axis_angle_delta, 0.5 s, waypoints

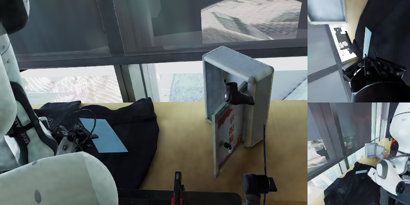R 534 200 82, 74 -46 -50, -34 38 -86, 2. Camera -120 -228 739, 77 23 -60, 18 -97 -14

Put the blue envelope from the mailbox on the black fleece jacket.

position: 0.1 0.1 -0.8; rotation: -0.07 -0.97 -0.23 0.9; gripper: 0.0
